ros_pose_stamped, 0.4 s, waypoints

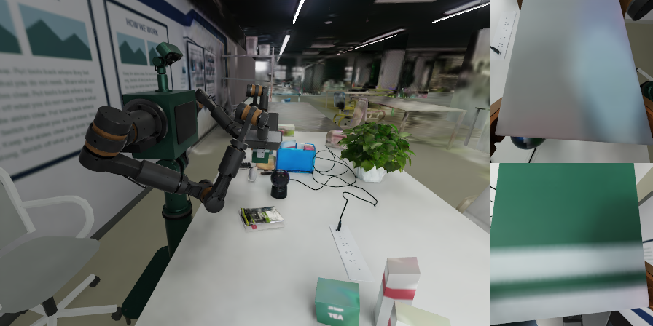R 404 -22 281, -4 82 -57, -100 -1 5, 68. L 403 47 283, -2 -64 -77, -100 -1 3, 68. Camera 429 -985 567, -9 94 -34, 100 10 0
right_pose: {position: {x: 0.4044, y: -0.0222, z: 0.2815}, orientation: {x: -0.622, y: 0.630, z: 0.346, w: 0.310}}
right_gripper: {position: 0.0679}
left_pose: {position: {x: 0.4030, y: 0.0472, z: 0.2831}, orientation: {x: 0.672, y: -0.658, z: 0.230, w: 0.250}}
left_gripper: {position: 0.0678}

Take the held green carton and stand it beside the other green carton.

right_pose: {position: {x: 0.4052, y: -0.0226, z: 0.2814}, orientation: {x: -0.622, y: 0.630, z: 0.345, w: 0.311}}
right_gripper: {position: 0.0613}
left_pose: {position: {x: 0.4025, y: 0.0466, z: 0.2844}, orientation: {x: 0.670, y: -0.659, z: 0.232, w: 0.251}}
left_gripper: {position: 0.0720}
